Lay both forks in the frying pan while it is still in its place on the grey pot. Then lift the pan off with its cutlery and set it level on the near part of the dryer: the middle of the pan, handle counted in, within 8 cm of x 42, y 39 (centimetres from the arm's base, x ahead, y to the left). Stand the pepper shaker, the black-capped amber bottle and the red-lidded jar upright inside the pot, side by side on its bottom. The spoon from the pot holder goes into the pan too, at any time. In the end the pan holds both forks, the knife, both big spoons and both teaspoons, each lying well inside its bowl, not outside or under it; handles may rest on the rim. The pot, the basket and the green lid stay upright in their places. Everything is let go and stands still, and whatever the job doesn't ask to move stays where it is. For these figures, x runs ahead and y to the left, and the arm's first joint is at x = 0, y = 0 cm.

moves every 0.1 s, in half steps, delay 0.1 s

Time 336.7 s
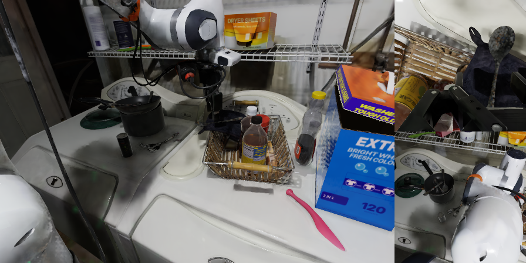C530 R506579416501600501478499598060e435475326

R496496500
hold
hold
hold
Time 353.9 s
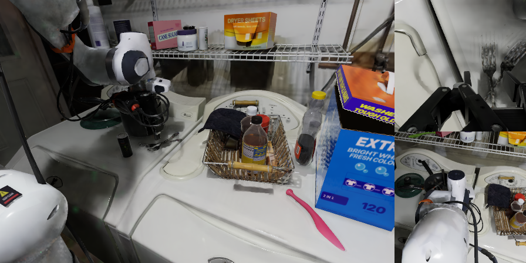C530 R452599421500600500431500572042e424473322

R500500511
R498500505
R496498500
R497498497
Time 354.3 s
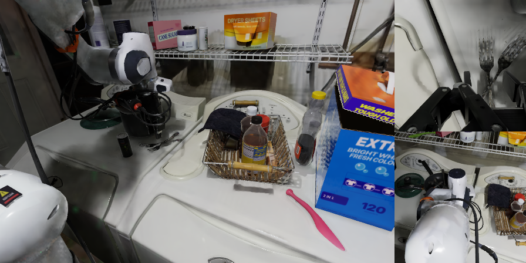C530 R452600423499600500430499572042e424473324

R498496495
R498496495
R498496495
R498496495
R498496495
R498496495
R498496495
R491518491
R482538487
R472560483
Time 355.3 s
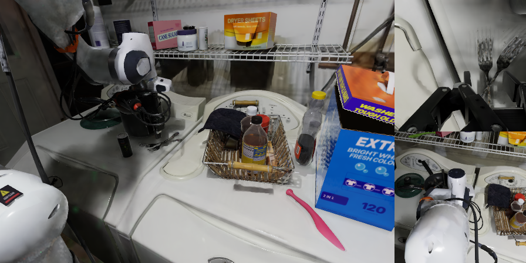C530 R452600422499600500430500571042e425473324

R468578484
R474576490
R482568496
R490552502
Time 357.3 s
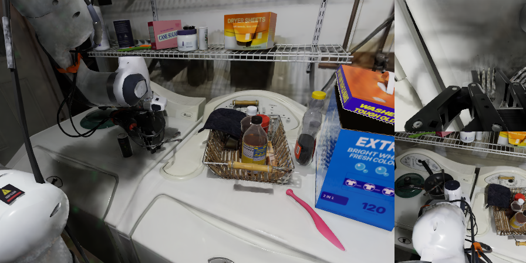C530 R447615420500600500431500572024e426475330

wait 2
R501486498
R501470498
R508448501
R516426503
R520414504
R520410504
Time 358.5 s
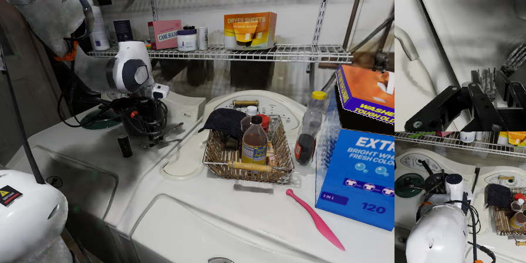C530 R450605421501600501431500573024e424473325

R497478497
R498478499
R497482501
R497488501
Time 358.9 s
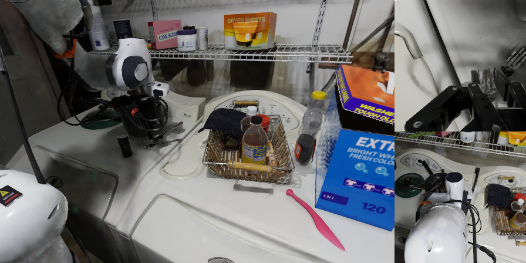C530 R451603421501600500430501572024e424473324

R496496500
R496502500
R496504500
R496504500
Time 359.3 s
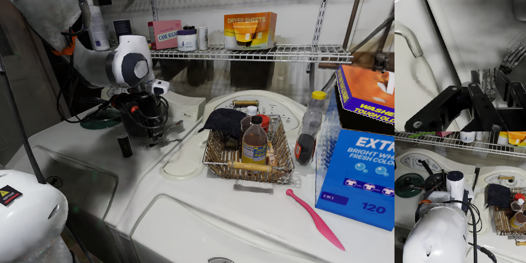C530 R450601421500600500430500572024e424473323

R497504501
R498504499
R500504500
R500504500
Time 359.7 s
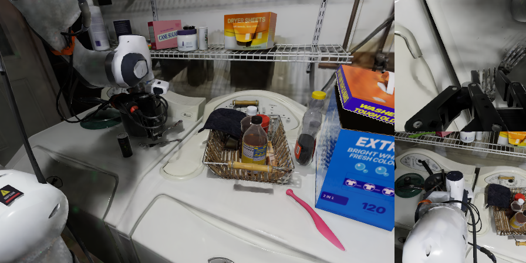C530 R450601421500600500430500572024e424473323

R500504500
R500504500
R498482510
R496458520
R493418536500486500490
R489386550500474500490
R486372555500460500490
R484372556502454501490
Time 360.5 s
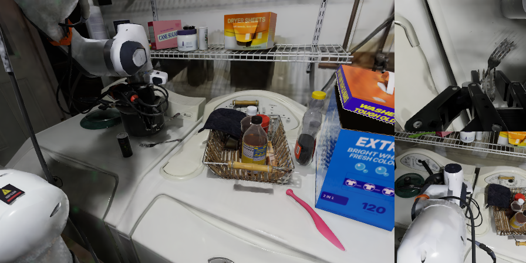C530 R449592425500600499425500566024e423473322

R479386556502450501490
R475400557500448500490
R467422560500450500490
R458436565500450500490
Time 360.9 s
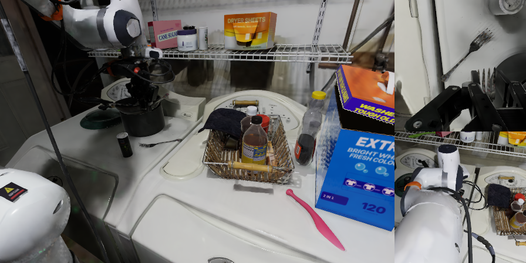C530 R446575433500600500411500546024e422472321

R450460572498452499490
R445478579498454499490
R444504580498456499490
R447522579498458499490
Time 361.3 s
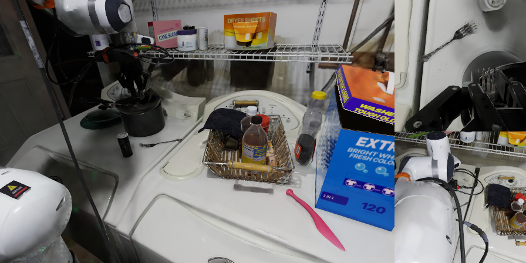C530 R437568441499600501403499523024e422473324

R459542567498464499490
R472550558499470497490
R485548548500476496490
R497544540502484495490
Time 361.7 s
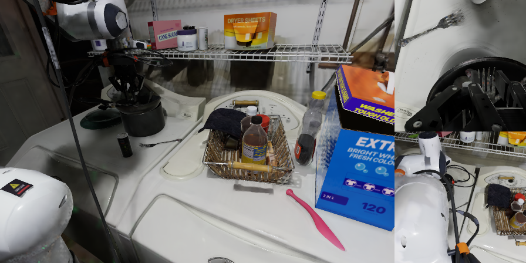C530 R429573448498600498400498506024e422476332

R505536533504490495490
R509530528504494495490
R511526525507496494490
R511520525507496494490
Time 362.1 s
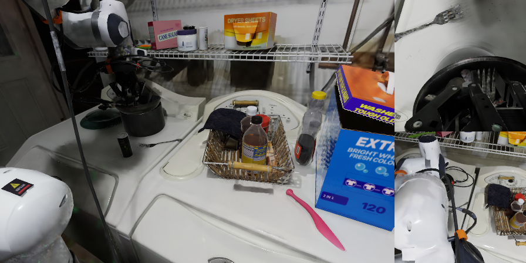C530 R428579450497600497400497501024e423477336

R511518520507498494490
R510520517505498494490
R511522516505498494490
R511522516505498494490
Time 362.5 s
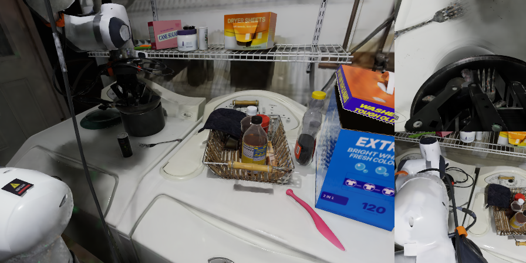C530 R428581450497600497400497501024e423478338

R509518515507498494490
R509514515507498494490
R510510513507498494490
R509506510507498494490
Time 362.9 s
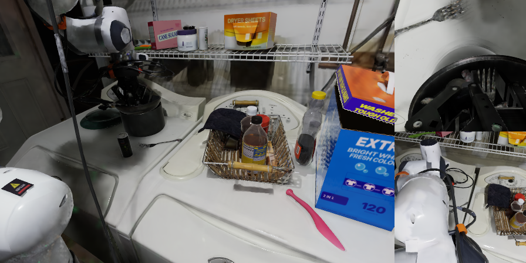C530 R428583451497600497400497501024e424478339

R509506510505498494515
R509506510505498494515
R508504508504498495515
R505504504503500497509
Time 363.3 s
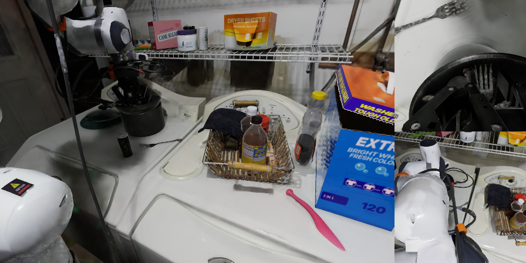C530 R429583452499600499400499499034e424478339

R504504502
R504502500
hold
hold
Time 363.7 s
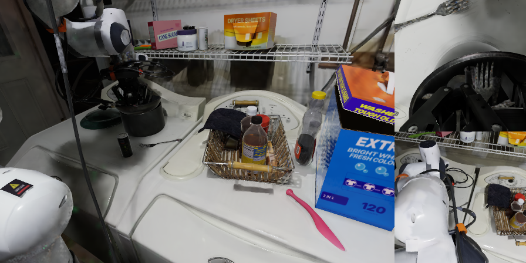C530 R429584452500600500400500499039e424478339

hold
hold
hold
hold
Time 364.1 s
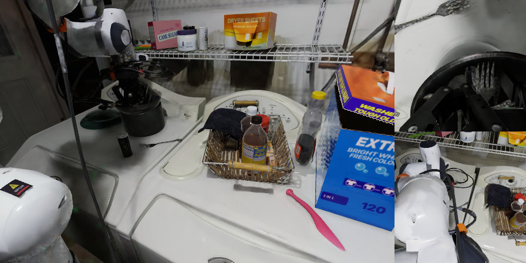C530 R429584452500600500400500500039e424478338

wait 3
R500472500
R500448500
R508422488500514500500
R514406469499526502500
R524412447498538504500
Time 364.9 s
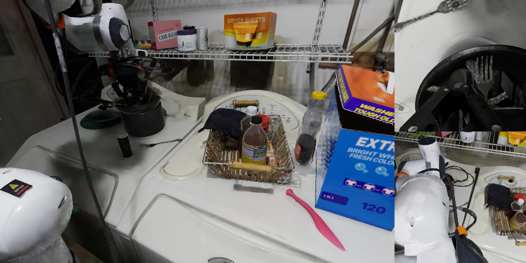C530 R430579453501600502400501503039e423477336

R530426432498546504500
R533458421498550505500
R532486414497552507500
R527510414499552508500
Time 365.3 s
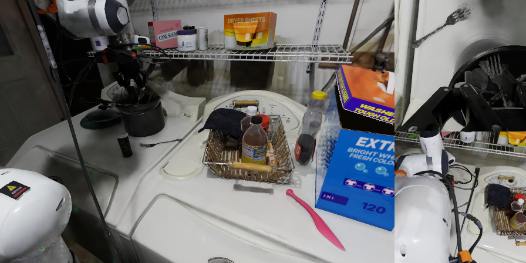C530 R436569447502600503403501525039e422474328

R525524419500552509500
R519534432502552510500
R517542442505554509500
R513550451505554509500
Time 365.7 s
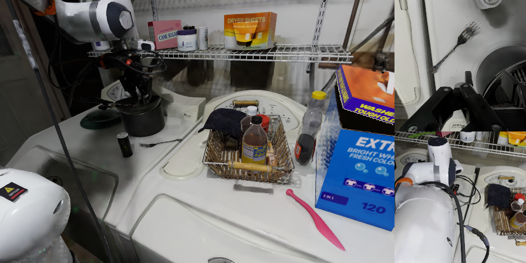C530 R441572437501600502413500550039e422473322

R511554457505554509500
R506558461505554509500
R507558466505554509500
R506562468505554509500
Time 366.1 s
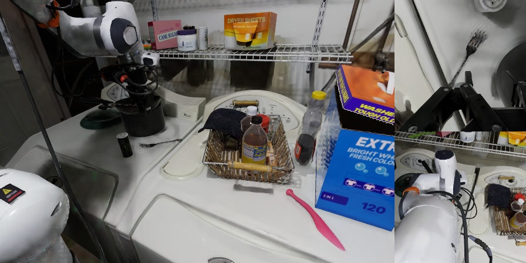C530 R444582431501600503430498571039e421472320

R505564469505554509500
R502544477504538506500
R500542480504534506500
R499538487504530506500
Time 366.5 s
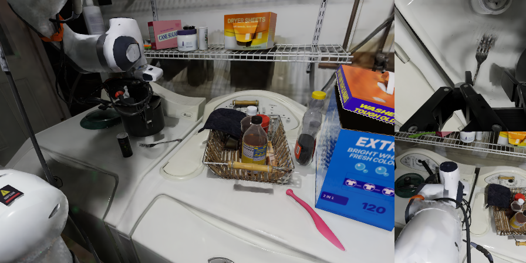C530 R446591427500600504448496586039e422472320

R501540487503528508500
R502538490503524508500
R501528494501518507500
R501524498502514505500
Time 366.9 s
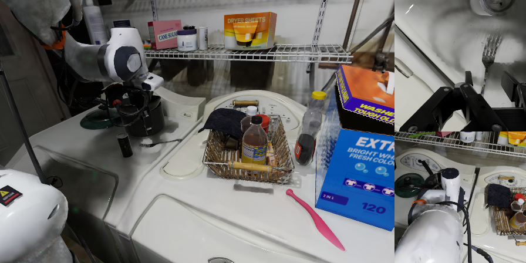C530 R446596425500600505459495591039e422472320

R498520499502512505500
R498520499502512505500
R501522498501512507500
R501522498501512507500
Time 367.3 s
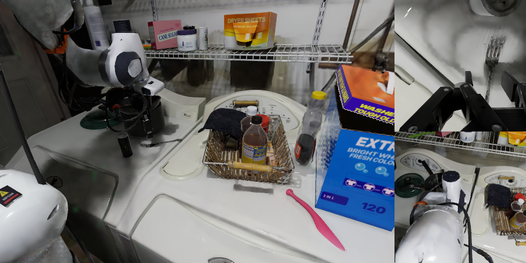C530 R446599424500600506464494593039e422473321

R501522498502512505500
R500516500500508504500
R499510502500506504500
R498506504
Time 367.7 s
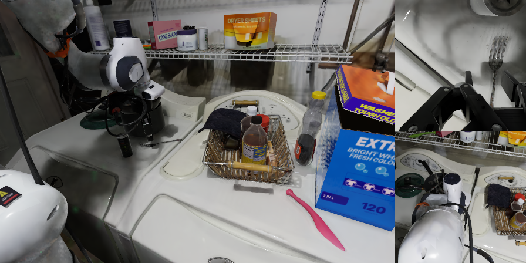C530 R447601423499600506468494595039e423473322

R500504504
R500504504
R498504504
R498502504
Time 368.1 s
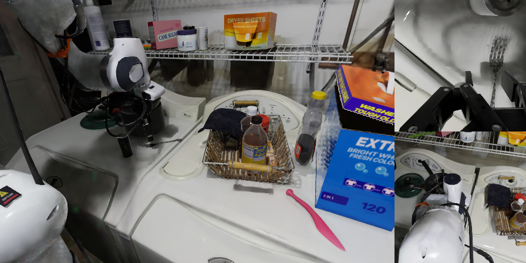C530 R447602423499600506469494595039e423473322

R498502504
R498500504
R498500505
R496498505
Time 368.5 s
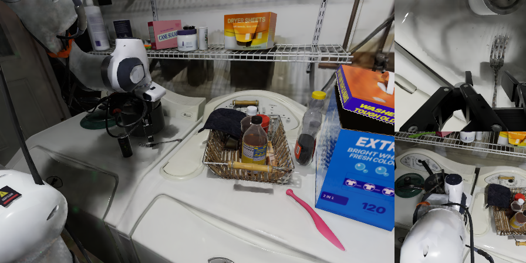C530 R447602423498600506471493595039e423473322

R496498505
R498498504
hold
hold
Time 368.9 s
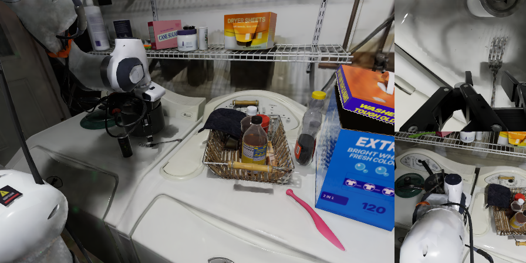C530 R446602424498600507470493595039e423473323

hold
hold
hold
hold
